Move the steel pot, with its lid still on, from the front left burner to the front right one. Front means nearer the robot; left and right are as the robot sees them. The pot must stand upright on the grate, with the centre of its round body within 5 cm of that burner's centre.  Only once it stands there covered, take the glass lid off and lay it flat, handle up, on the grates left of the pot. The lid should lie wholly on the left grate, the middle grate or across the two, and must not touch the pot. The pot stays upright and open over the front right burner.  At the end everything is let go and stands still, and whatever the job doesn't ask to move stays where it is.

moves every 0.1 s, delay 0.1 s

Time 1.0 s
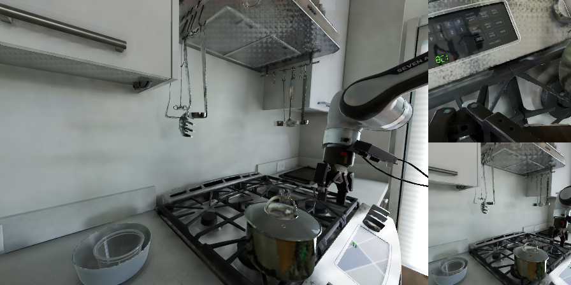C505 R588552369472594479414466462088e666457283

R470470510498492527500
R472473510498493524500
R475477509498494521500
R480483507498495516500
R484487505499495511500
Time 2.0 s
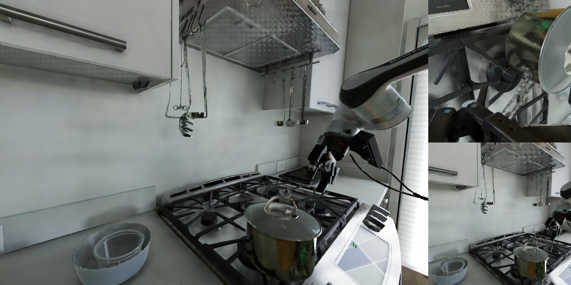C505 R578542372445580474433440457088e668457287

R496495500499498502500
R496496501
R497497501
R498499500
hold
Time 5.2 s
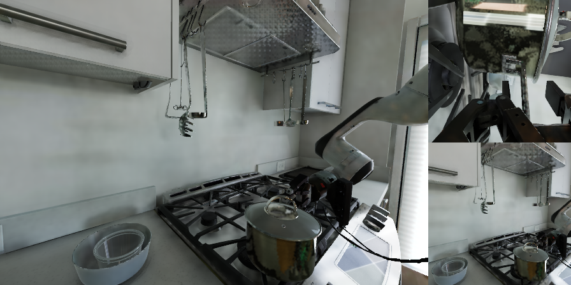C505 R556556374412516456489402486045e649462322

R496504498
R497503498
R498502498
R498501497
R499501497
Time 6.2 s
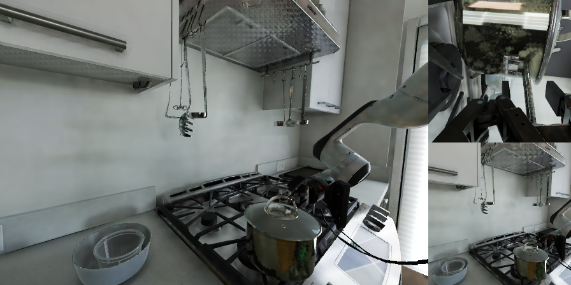C505 R555557374412515455490401487045e647463323

hold
R501500500500501500460
R501500500500501500460
R501500500500501500460
R501501500500500499469
R501501499500500499479
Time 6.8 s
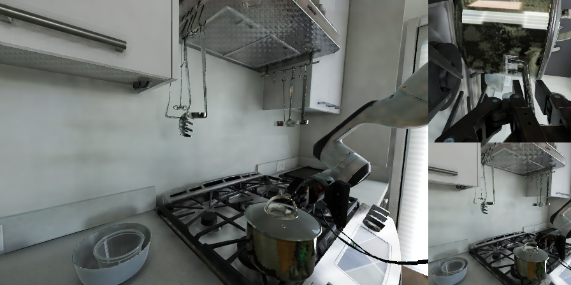C505 R555556374412515455490401488012e647463323

R501500499500500499489
R501499499500500500495
R500499499500500500495
R500499499500500500495
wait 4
R500497499
R500496499499500500495
R500490499498500501495
R500484499496500502495
R503476502495501502495
R506469504494502503495
R515463511495504504495
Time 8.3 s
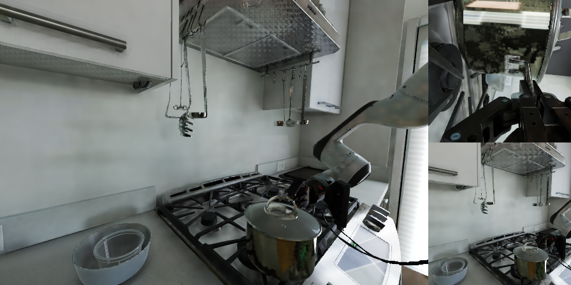C505 R555556374411514456489401489006e648463323

R523460517496506504495
R532463523496509504495
R538464526496510504495
R537466523496510504495
R538468523496510504495
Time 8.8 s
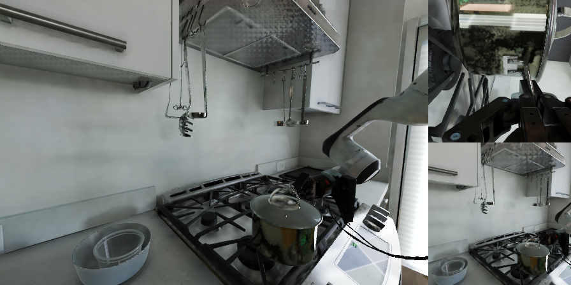C505 R565553383407514466489401490006e652462321

R537469523496510504495
R539470524496511504495
R529471518496508504495
R530471519496508504495
R531471520497509504495
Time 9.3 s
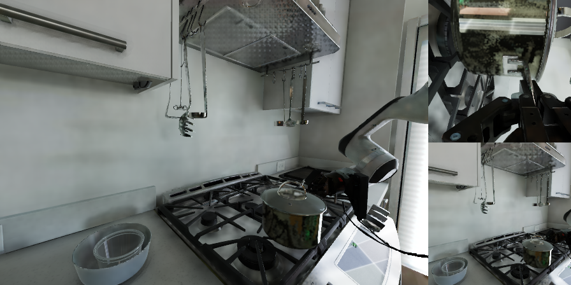C505 R578552392403514478487401492006e656461320

R536471524497510505495
R531471520497509505495
R533470522497510505495
R533470523497510506495
R536470526497511506495
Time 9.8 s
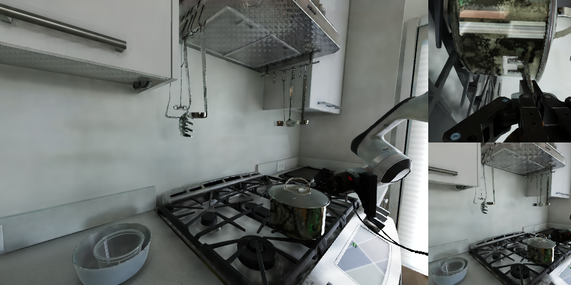C505 R591553401402515491485401494006e659460319

R530469522497510506495
R531469524497510506495
R532469526498511507495
R534468529498512507495
R529468526498511507495
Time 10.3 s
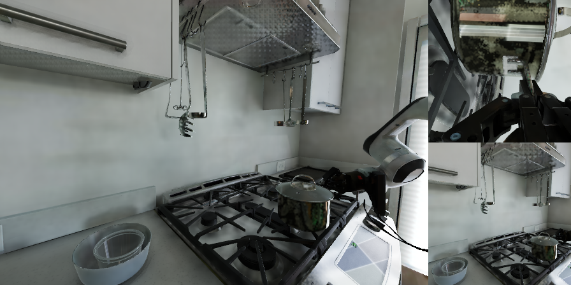C505 R604553409401516503484401496006e662460319

R530468528498511507495
R531468530498512508495
R534468534499513508495
R529468530499511508495
R531470532499511507495
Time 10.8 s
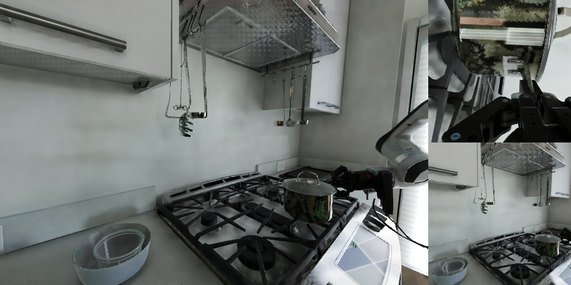C505 R616552417403516517484401498006e664460319

R533470534499511507495
R536471539499512507495
R530471535500510507495
R532472536500510507495
R533473537500511507495
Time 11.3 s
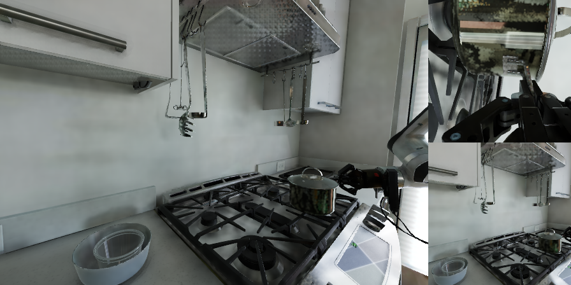C505 R628552425406516529483401500006e665460320

R537473540500512507495
R531473536500510507495
R533473537500510507495
R534474538501511507495
R536475540501512507495
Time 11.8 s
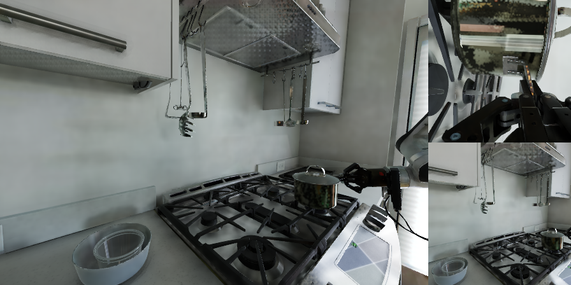C505 R640552434411516542484401502006e666462323

R539479541501512507495
R537482540501512507495
R529482533501509507495
R522486529502507507495
R516488525502505506495
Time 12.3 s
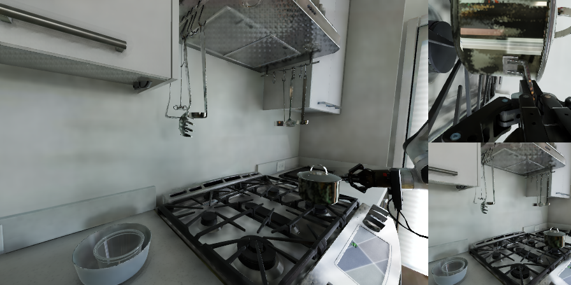C505 R652555443417516554485401505006e667463327

R512487521503503506495
R509491518503502504495
R507494515503501503495
R506496513503500502495
R505498512503500502495
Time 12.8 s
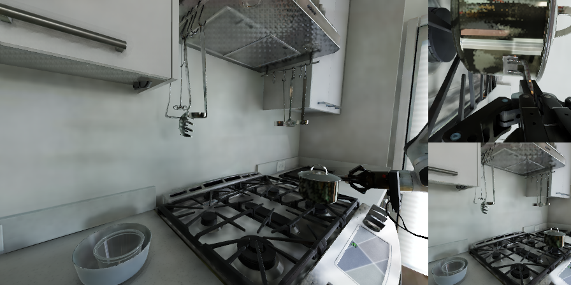C505 R654556446419514557487401506006e667465330

R505500511503499501495
R505503511503499500495
R504504511503499499495
R504505511503499498495
R503505510503499497495
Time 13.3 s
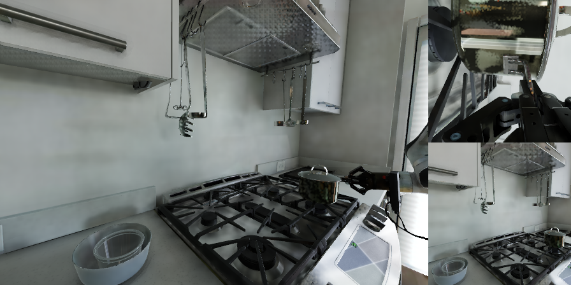C505 R654557446419513557488401506006e667465331

R503505510503499497495
R503505509502500498495
R503505509502500498495
R503504509
R503504509
R503504509
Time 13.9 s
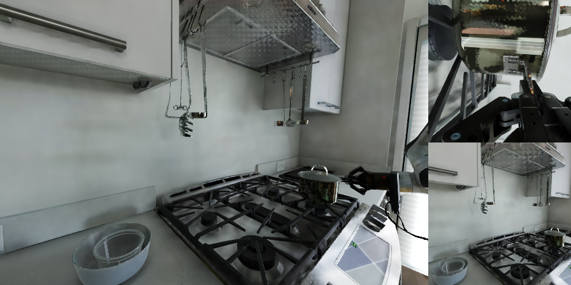C505 R654557446419513557488401505006e667466332

R503504509
R503504507
R502504505
R501504502
R501504500
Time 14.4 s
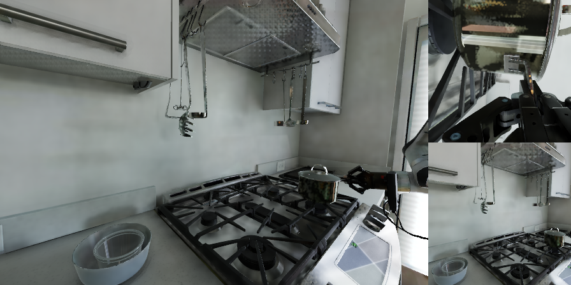C505 R655557449419513557487401503006e666466333

R500504498
R500504498
R500504498
R500504498500499499540
R500503498500499499540
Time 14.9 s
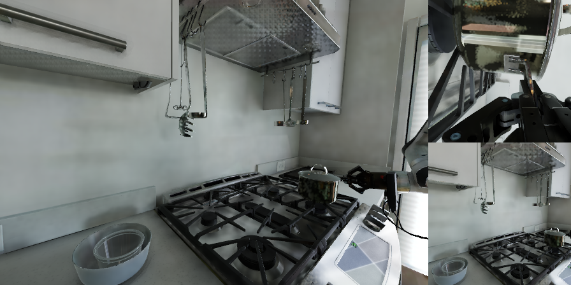C505 R655557449419513557487401503009e666467334

R500502497499498498540
R499497496499498498540
R499491491498497496540
R500487485496497493534
R501483477493496488524
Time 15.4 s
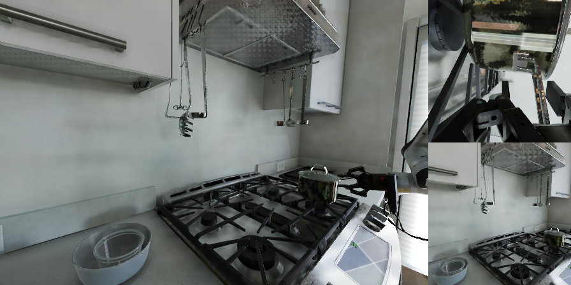C505 R656560449419517556483402504055e666466333

R501476470491497485515
R500468464491496482506
R498463460491496481500
R494461459493493480500
R492460461494491479500
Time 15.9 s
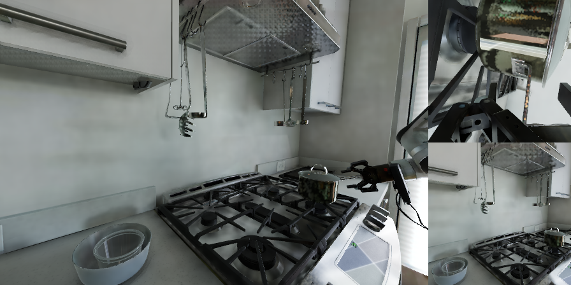C505 R658555442422541548459410511071e667461321

R489461465496488478500
R488463470496487478500
R486465476497486477500
R486467483498486477500
R484470490498486476500
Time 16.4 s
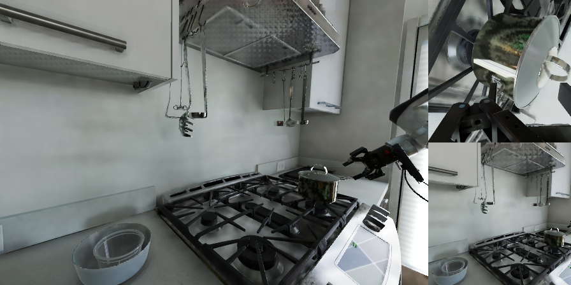C505 R653544433429563531435424505071e668457307

R483473495498486475500
R481476500498486475495
R479477503498486475495
R479479505498485476500
R480482508497485475500
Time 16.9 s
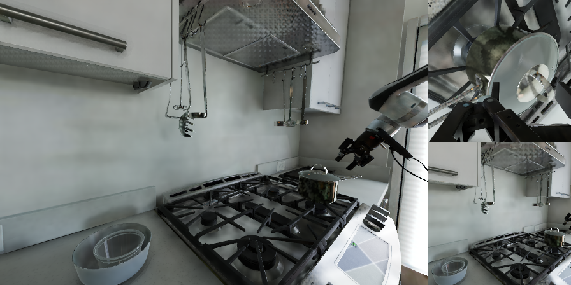C505 R644536434446582517416447490066e666457306

R482486511497485475500
R482488514497486475500
R483492516497486475500
R485493518498487475500
R492493514498491481500
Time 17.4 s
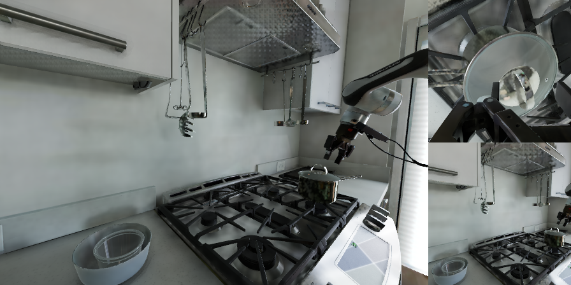C505 R635535438469595505408471472066e661459314

R494493514499493483500
R497492512499494484500
R498491511499494484500
R499490508500496487500
R499490508500497489500
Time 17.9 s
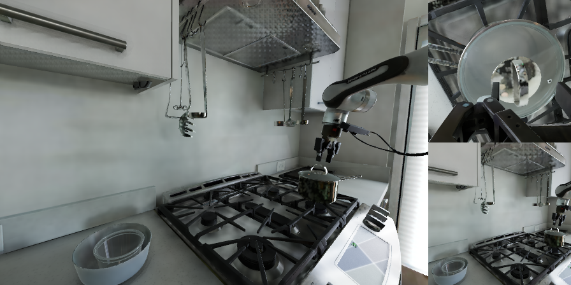C505 R630536442485599501409486461066e656461322

R501490507500497490500
R501489506500497489500
R501488506501498490500
R501488505501498491500
R502488504501499491500
